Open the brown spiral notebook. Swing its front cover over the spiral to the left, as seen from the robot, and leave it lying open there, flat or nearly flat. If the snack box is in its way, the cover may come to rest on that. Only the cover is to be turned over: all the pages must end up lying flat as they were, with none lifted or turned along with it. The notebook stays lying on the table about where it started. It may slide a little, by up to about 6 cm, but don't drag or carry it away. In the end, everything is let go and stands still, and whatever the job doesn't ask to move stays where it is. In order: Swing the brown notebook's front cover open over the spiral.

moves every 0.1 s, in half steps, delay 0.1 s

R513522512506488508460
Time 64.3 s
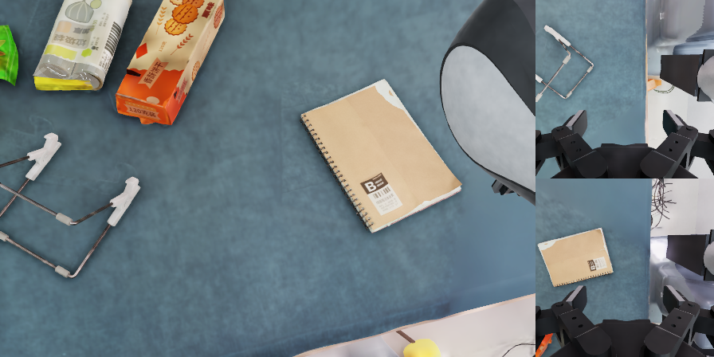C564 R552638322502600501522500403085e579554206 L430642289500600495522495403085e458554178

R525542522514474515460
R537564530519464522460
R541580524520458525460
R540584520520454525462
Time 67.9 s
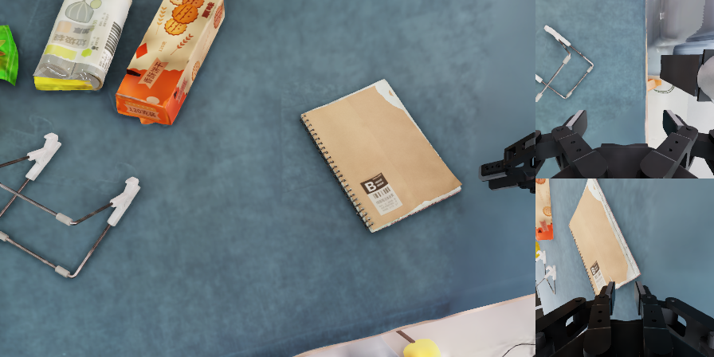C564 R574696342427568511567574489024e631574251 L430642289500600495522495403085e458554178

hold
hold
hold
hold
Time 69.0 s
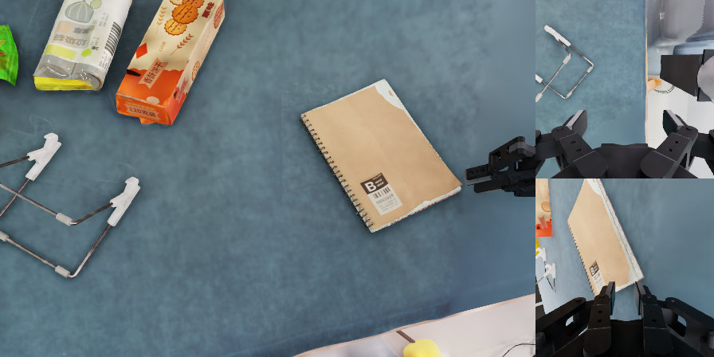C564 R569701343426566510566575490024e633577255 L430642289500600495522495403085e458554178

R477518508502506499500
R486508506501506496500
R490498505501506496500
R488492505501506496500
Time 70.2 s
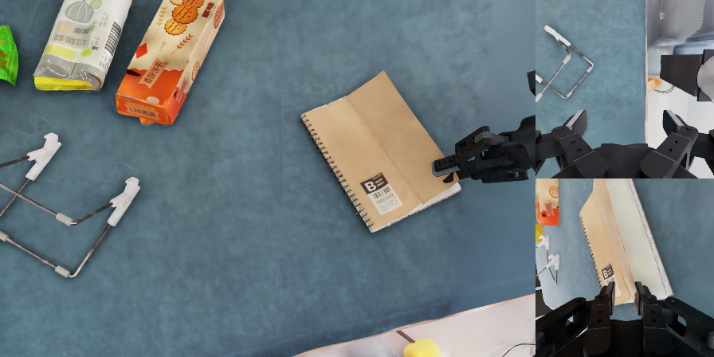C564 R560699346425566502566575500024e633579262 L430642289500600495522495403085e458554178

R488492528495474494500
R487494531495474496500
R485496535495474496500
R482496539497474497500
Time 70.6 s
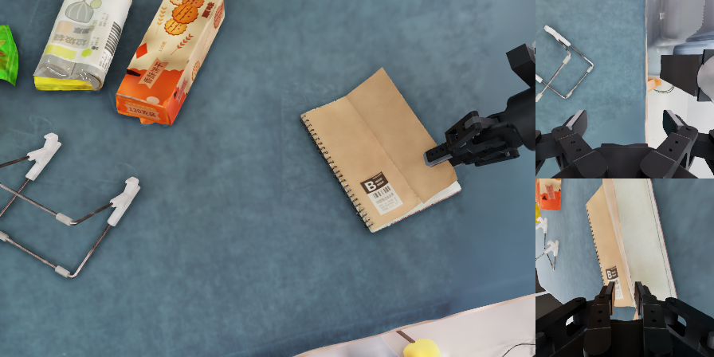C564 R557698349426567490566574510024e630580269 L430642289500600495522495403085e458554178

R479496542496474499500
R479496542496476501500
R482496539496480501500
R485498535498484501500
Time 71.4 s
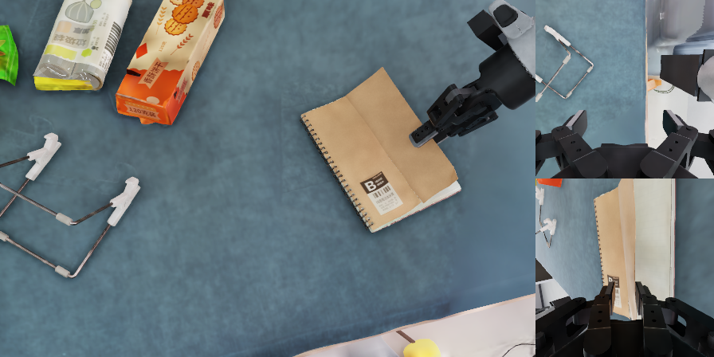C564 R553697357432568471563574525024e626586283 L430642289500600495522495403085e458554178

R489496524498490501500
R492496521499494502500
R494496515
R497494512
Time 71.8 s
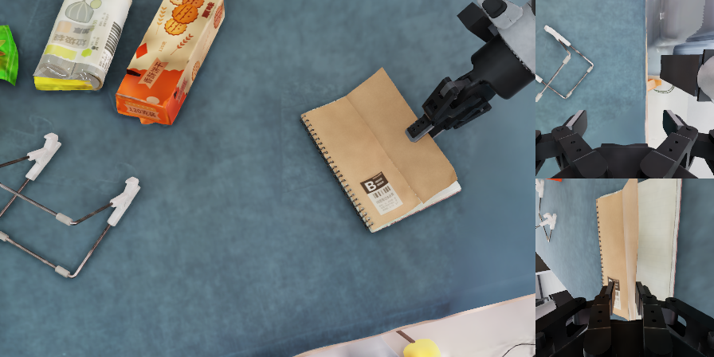C564 R552697359434567467561574528024e625588286 L430642289500600495522495403085e458554178

R497494510
R495494509
R496494507
R494494505
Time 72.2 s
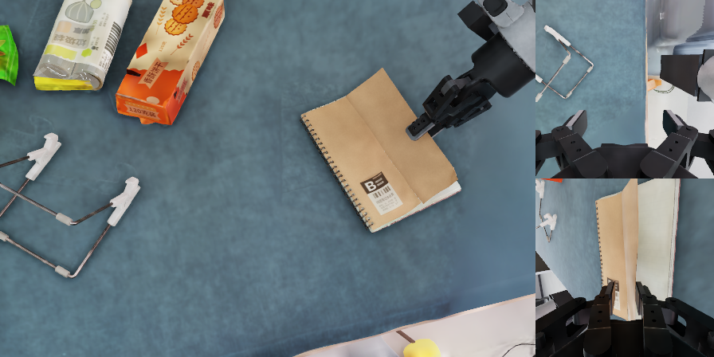C564 R552698360434567467561574528024e625588286 L430642289500600495522495403085e458554178

R494494505
R495496503
R496496501
hold
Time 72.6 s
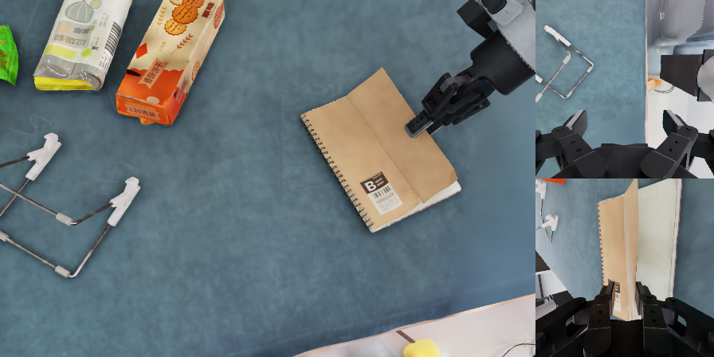C564 R552697360433567467561574528024e626589286 L430642289500600495522495403085e458554178

hold
hold
hold
R501498498501500498476
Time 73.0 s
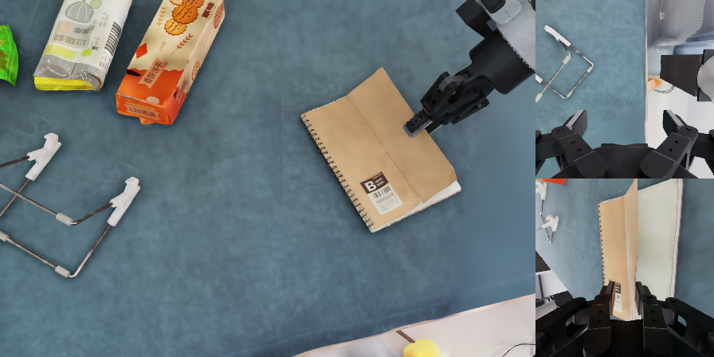C564 R551697360433567467561574528024e626589286 L430642289500600495522495403085e458554178

R499494498501500496476
R493480494506500487479
R488466490508500479490
R476448483516502467500
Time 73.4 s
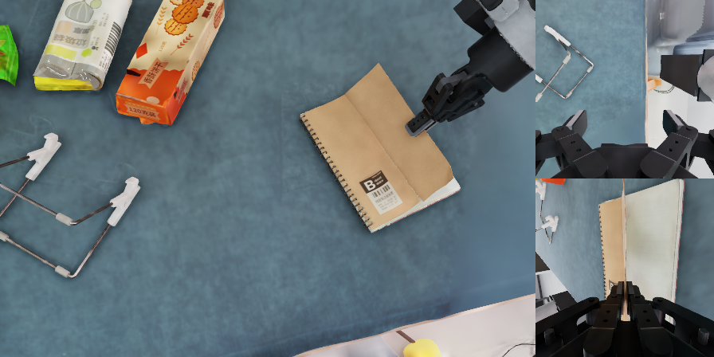C564 R550695361435568467562573528004e624586285 L430642289500600495522495403085e458554178

R468436474522502454500
R459436461525502445500
R456440452527502437496
R454456443528502433496
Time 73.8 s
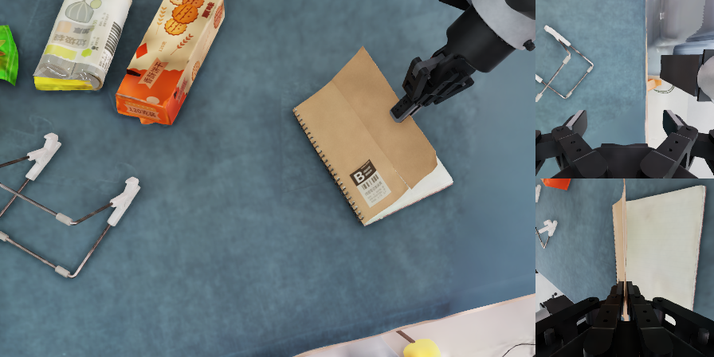C564 R542685360445579473572561533004e618577282 L430642289500600495522495403085e458554178

R457470441530504434496
R485492452522504446496
R489504453524504447496
R484510456524506447496
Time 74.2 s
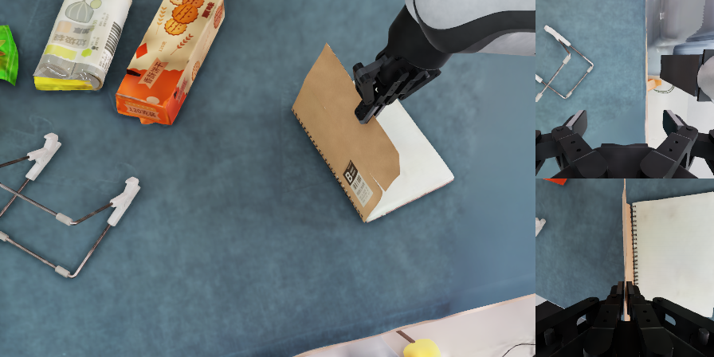C564 R530677353469594484585535539004e599559273 L430642289500600495522495403085e458554178

R493512467519506458496
R484520464522504452496
R479528465523506449496
R489528472521506458496
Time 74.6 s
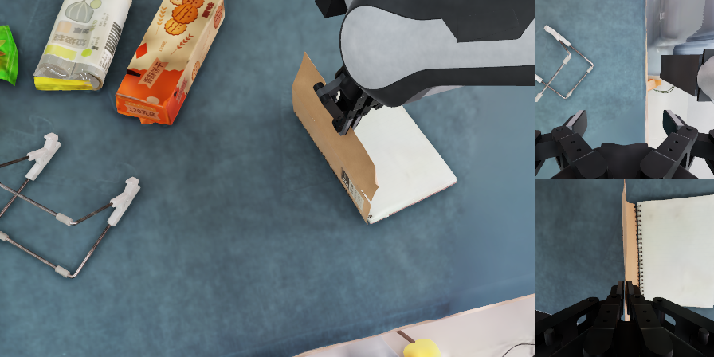C564 R523675349483598491590519540004e585552268 L430642289500600495522495403085e458554178

R489534472521504456496
R494536479521504458496
R493538481520504462496
R500534487518504466496
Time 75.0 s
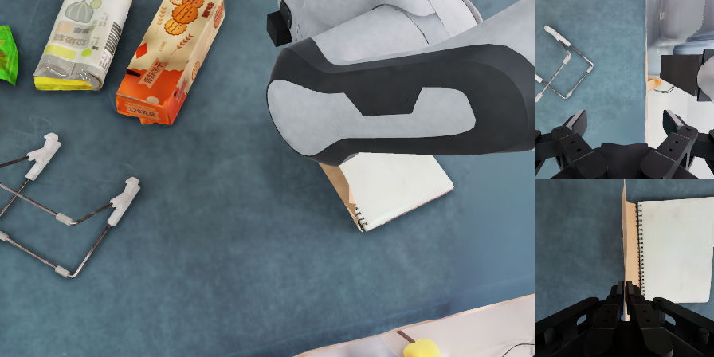C564 R515677344499600498592502540004e569549261 L430642289500600495522495403085e458554178

R510536495518504468496
R516536501516506473496
R516534503514506479496
R519532506514506481496
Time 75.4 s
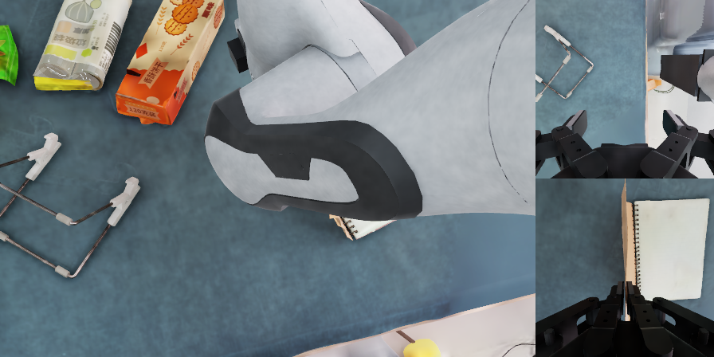C564 R511679341511599504591489540004e553549255 L430642289500600495522495403085e458554178

R523530507514506481496
R524530509511504482496
R524530509511504482496
R528528510511504484496
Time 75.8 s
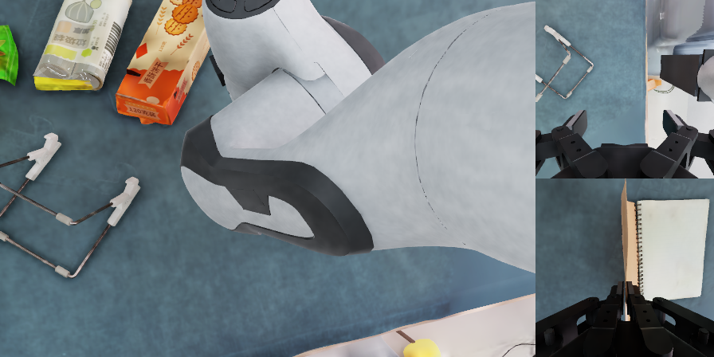C564 R508681339516598507590482539004e547550252 L430642289500600495522495403085e458554178

R532524511510504486496
R535522515507504490496
R537520515507506492496
R535520515507506492496
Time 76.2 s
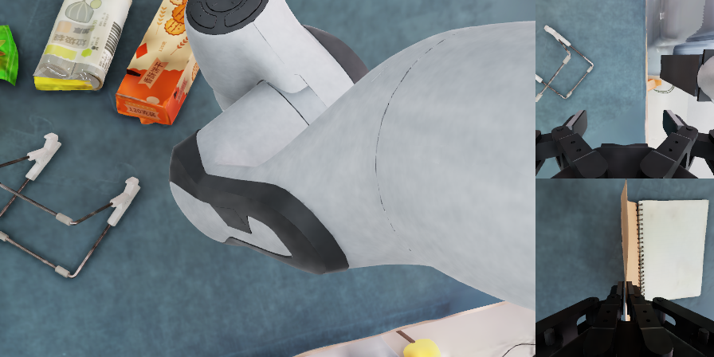C564 R508682339518598509590480539004e544551251 L430642289500600495522495403085e458554178

R536520513507504492496
R536520513507504492496
R534520512504504493496
R529516507504502493496
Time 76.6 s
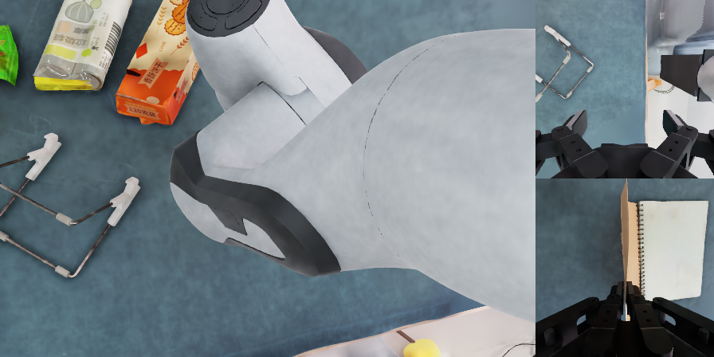C564 R509682340520598510590478537004e542552250 L430642289500600495522495403085e458554178

R522512504
R508506500
hold
R492496498
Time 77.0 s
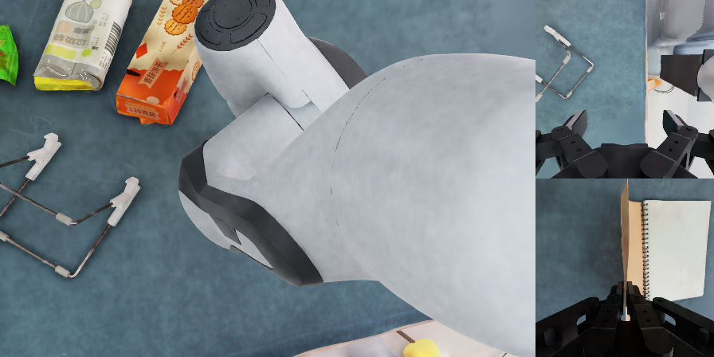C564 R513685341524596512590474536004e538553249 L430642289500600495522495403085e458554178

R490496497
R490496497
R490496497
R490496497
R490496497
R490496497
R490496497
R490496497
R494496498
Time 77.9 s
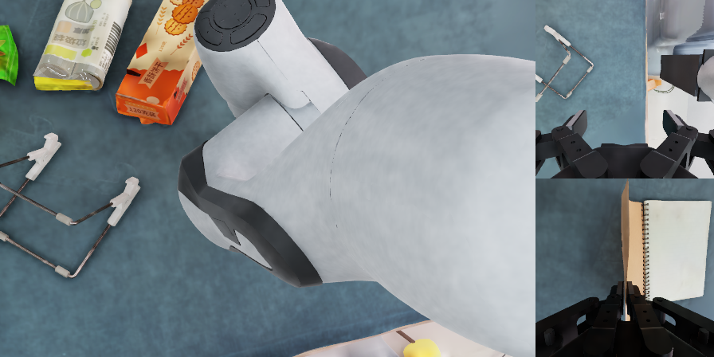C564 R513684341523597511589474537004e538553249 L430642289500600495522495403085e458554178

R496496499
hold
hold
hold
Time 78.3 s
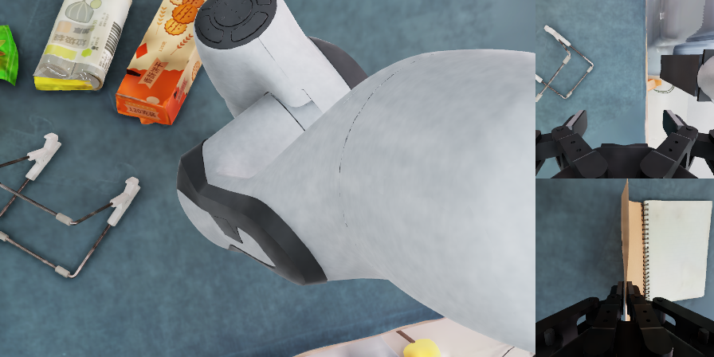C564 R512684341522597511590476537004e540552249 L430642289500600495522495403085e458554178

hold
hold
R494514498498492501540
R487530494493484504540
R479550492491484510540
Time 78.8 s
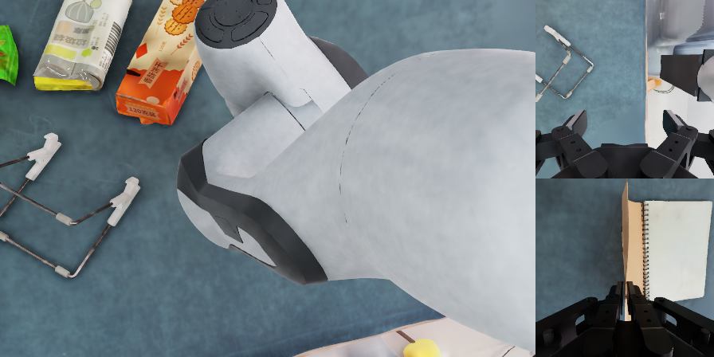C564 R511684340521597511589476538011e539553250 L430642289500600495522495403085e458554178

R480562490490490514540
R481572492491496516540
R486580492492498514540
R488586492492498512540
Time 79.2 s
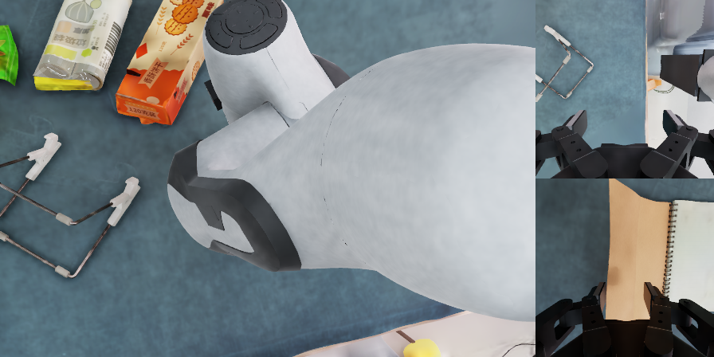C564 R506691338512599506589487544048e538554253 L430642289500600495522495403085e458554178

R490590491492500512533
R490586493495500511523
R490582493495500509514
R492570498496498505505
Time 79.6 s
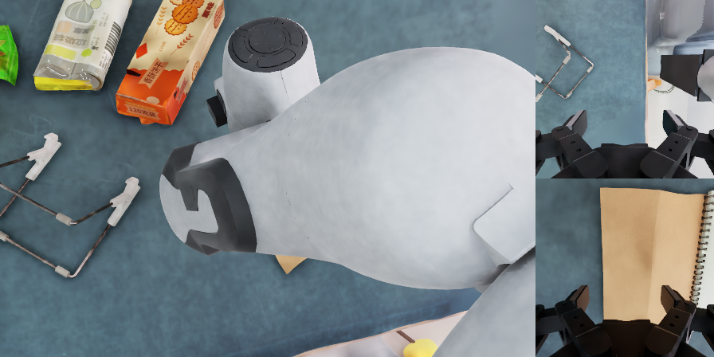C564 R502700336502600502590497544083e533557258 L430642289500600495522495403085e458554178

R496560501497498503500
R501548504
R505542506
R507532506
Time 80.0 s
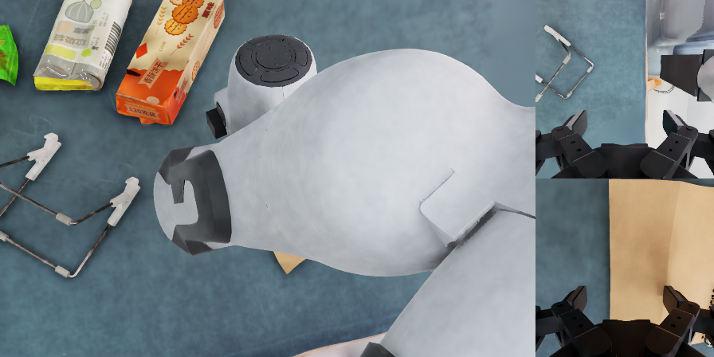C564 R500706335499600501589501545085e530560261 L430642289500600495522495403085e458554178

R509526505
R509502505
R510480503
R512438503
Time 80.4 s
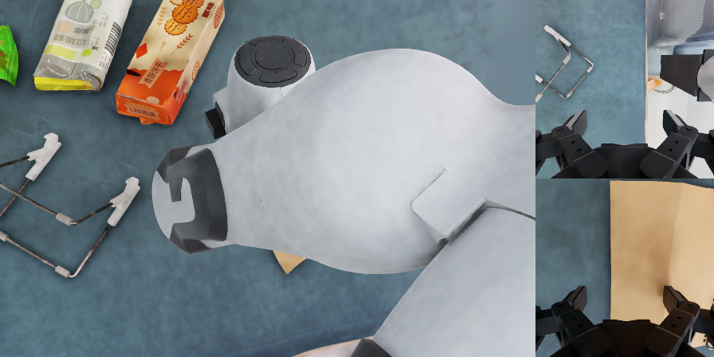C564 R500706335499600501589501545085e531559261 L430642289500600495522495403085e458554178

R511398497
R510368486494504498500
R511354478494504500500
R510396472493504502500
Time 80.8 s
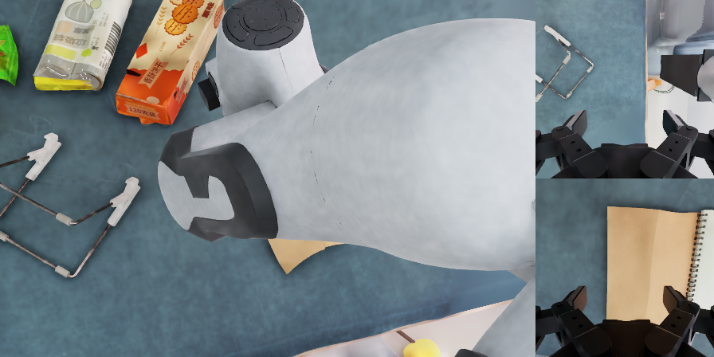C564 R500691339502600504588497546085e540554258 L430642289500600495522495403085e458554178

R511442470493504504500
R511484470491504502500
R514510473493504496500
R513518477495502494500
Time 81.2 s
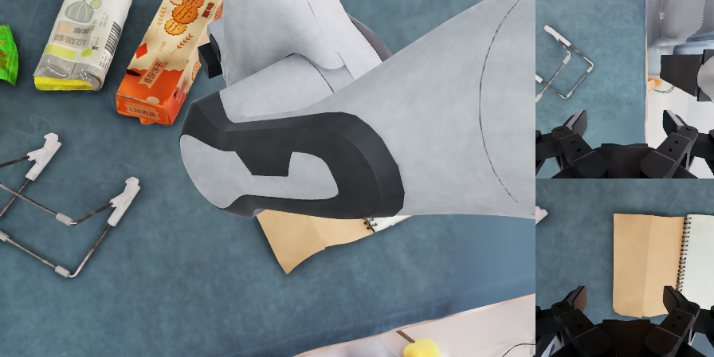C564 R500679338498600502589501546085e555549257 L430642289500600495522495403085e458554178

R512518481498502493500
R510514486497502495500
R507508496
R504502501
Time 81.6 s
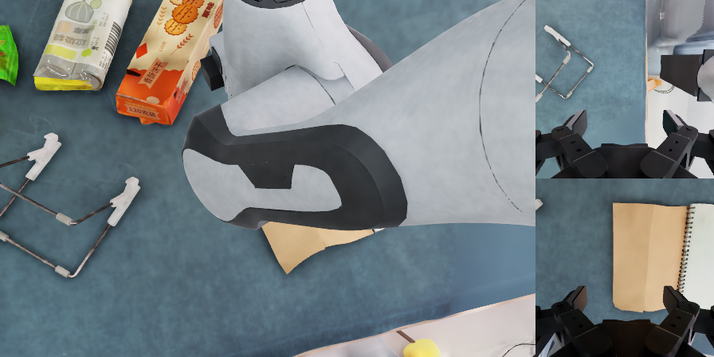C564 R501681335500600500589500545085e555549257 L430642289500600495522495403085e458554178

R503500505
R503500505
R503500505
R503500505
R501500504
R501500504
R499500504
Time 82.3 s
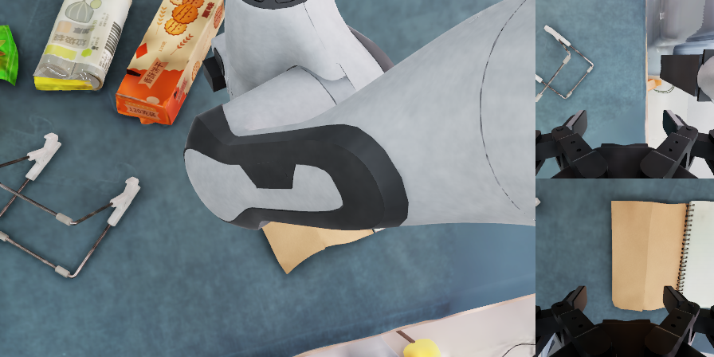C564 R502681335500600500590500544085e555549257 L430642289500600495522495403085e458554178

hold
R497498503
hold
hold
hold
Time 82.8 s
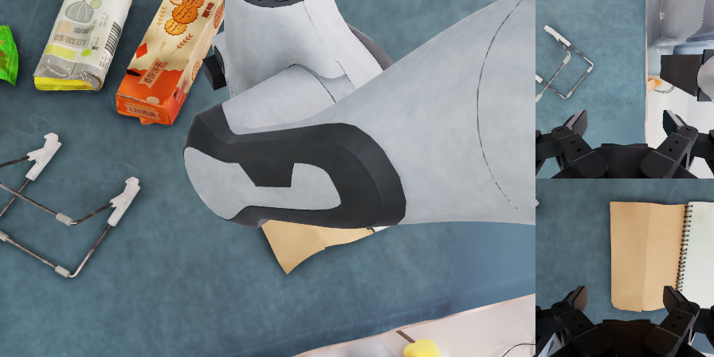C564 R502681336500600500590500544085e555549257 L430642289500600495522495403085e458554178

hold
hold
hold
hold
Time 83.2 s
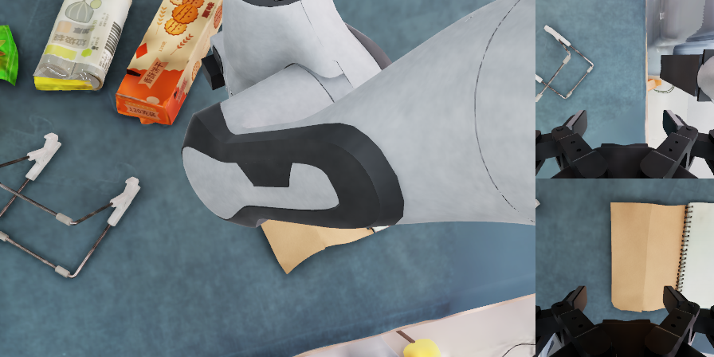C564 R501681336500600500590500544085e555549257 L430642289500600495522495403085e458554178

hold
hold
hold
hold
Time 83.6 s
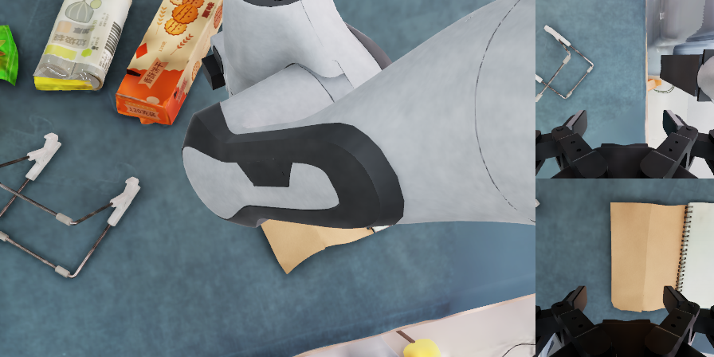C564 R501681336500600500590500544085e555549257 L430642289500600495522495403085e458554178

hold
hold
hold
hold
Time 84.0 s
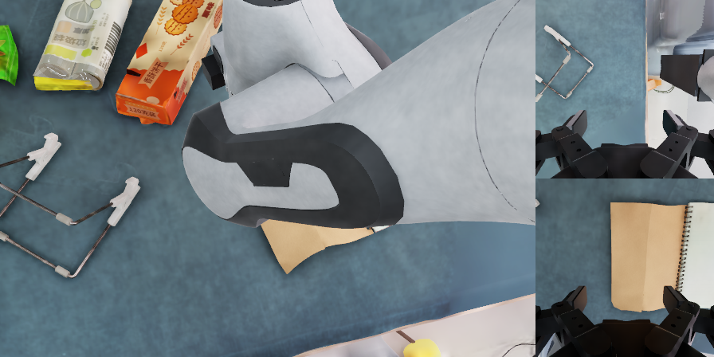C564 R501681336500600500590500544085e555549257 L430642289500600495522495403085e458554178

done
